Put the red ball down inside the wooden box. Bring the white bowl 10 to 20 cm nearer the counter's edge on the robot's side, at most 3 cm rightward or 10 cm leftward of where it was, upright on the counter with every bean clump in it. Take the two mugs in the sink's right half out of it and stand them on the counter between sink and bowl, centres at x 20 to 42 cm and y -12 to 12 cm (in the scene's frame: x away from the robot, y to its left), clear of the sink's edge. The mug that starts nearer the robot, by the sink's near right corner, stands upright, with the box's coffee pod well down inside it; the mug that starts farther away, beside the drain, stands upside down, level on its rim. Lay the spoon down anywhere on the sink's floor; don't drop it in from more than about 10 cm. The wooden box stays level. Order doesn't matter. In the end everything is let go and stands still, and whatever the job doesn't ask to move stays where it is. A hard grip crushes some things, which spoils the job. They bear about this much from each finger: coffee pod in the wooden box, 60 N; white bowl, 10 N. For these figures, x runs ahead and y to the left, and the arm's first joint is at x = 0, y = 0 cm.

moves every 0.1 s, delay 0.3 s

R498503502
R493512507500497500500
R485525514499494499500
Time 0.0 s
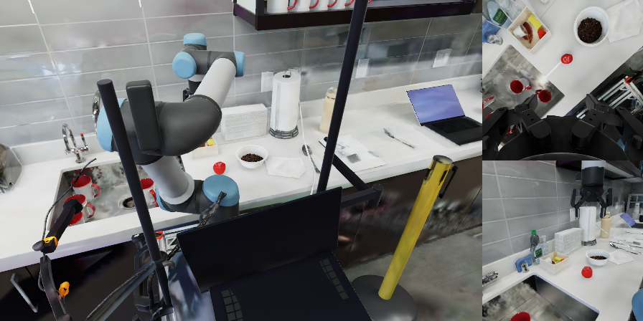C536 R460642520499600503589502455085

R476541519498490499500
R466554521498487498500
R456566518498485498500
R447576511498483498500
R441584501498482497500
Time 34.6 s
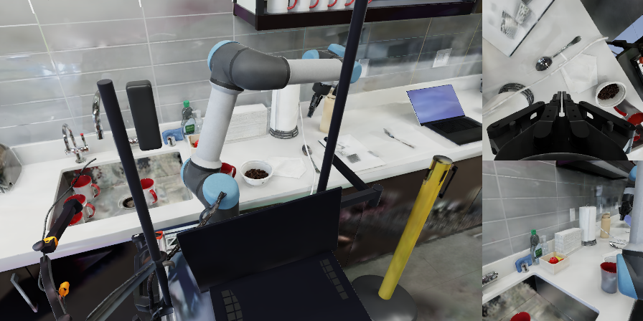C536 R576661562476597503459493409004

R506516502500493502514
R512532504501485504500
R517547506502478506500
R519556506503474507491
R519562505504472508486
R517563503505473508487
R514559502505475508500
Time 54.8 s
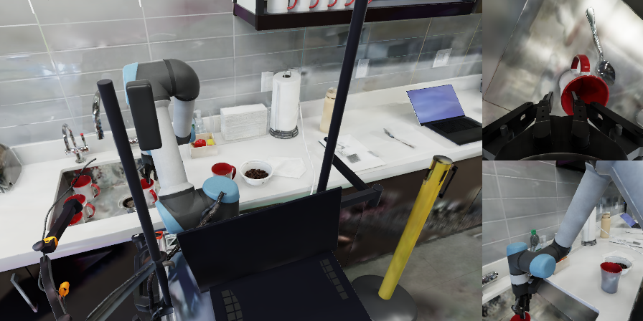C536 R389741541493599492435490425029

R499500499500500500473
R499500499500500500480
R499499500500500500481
R499500500500500500493
R499486500500500500493
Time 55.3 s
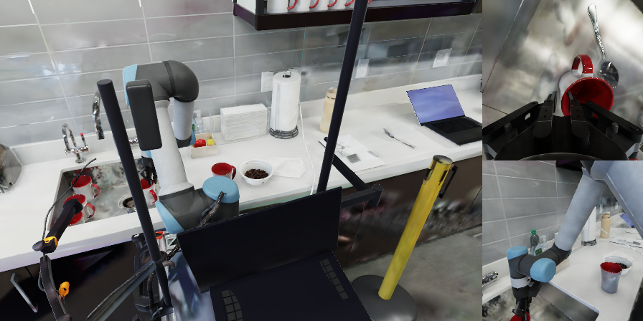C536 R389742540494599492435490425007

R499473500500500500493
R501452500501499500493
R503443501
R512436500501494501493
R520438499500491501493
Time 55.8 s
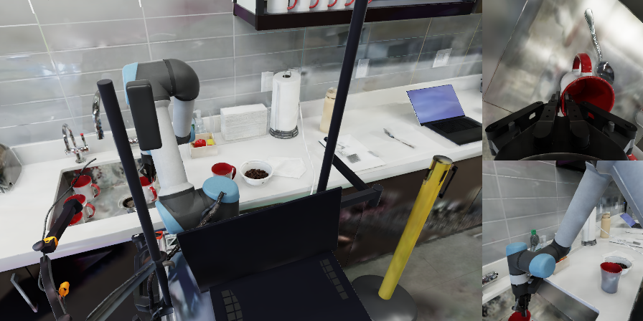C536 R389732540494599492435490425007

R533444498500485501493
R541449497501483500493
R550457496501480500493
R552460495501479500493
R554464495500478500493
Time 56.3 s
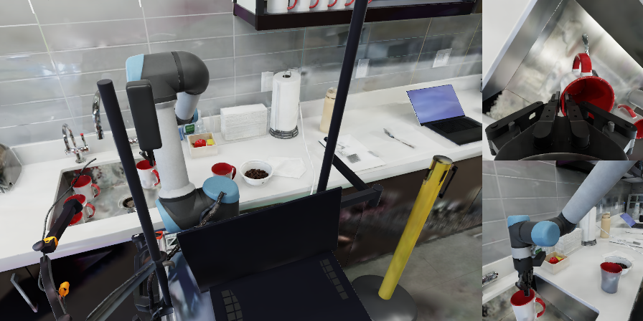C536 R399709539495599491448489415007

R553464495500478500493
R554464495500478500493
R554464494501479500493
R554464494501478500493
R554464494500478500493
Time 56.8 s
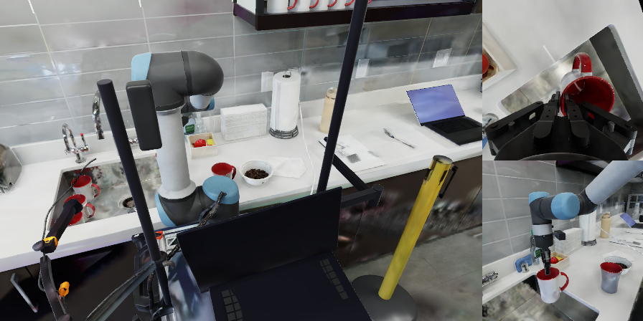C536 R423692537498599490480490403007

R535477496500486500493
R516489498500495500493
hold
hold
hold
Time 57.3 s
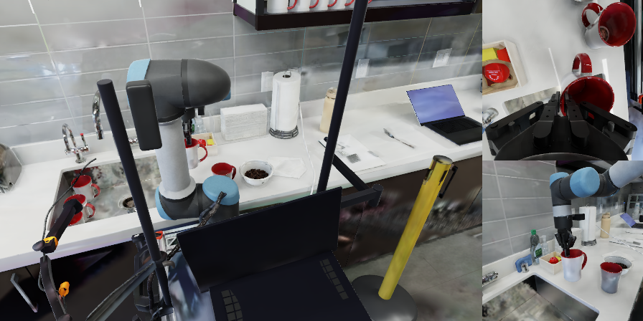C536 R441680535500599490506490401007

R515514501
R542541497501499500493
R552552494
R535534494
R511511498
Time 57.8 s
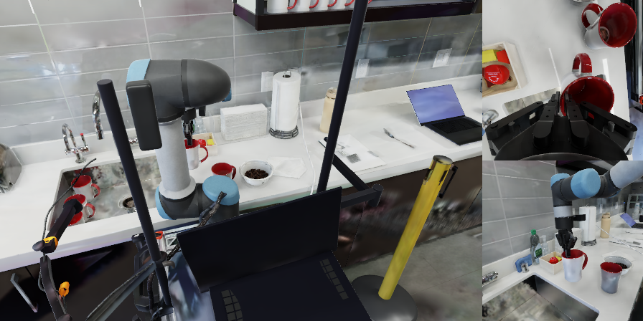C536 R446685535500600490506490401007

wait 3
R500504499499499499493
R500507499
R500509499
R500509499
R500508499
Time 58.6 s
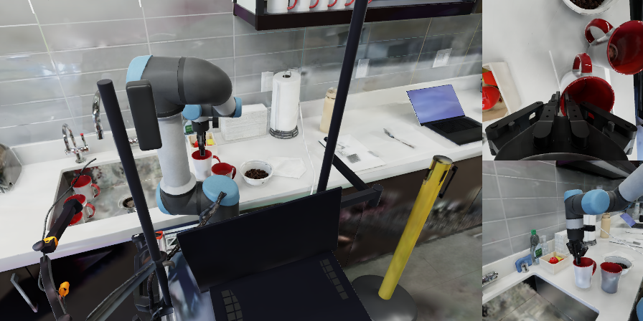C536 R455695533501600490507490401007

R500507499
R500504499499500500525
R501502499499500500525
R500501500500500500525
R500501500500500500514
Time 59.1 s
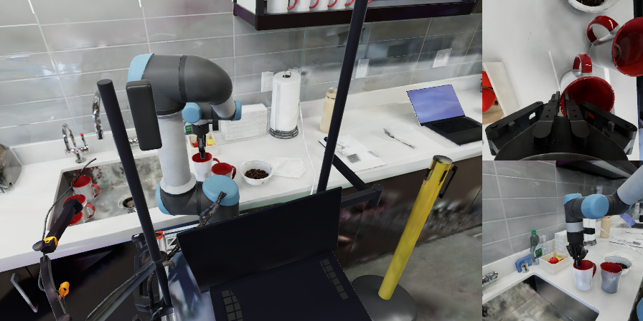C536 R455698533501599490507490401007

R500489501
R500476502
R497469501503500496514
R494473497506499492514
R491480492509499487533
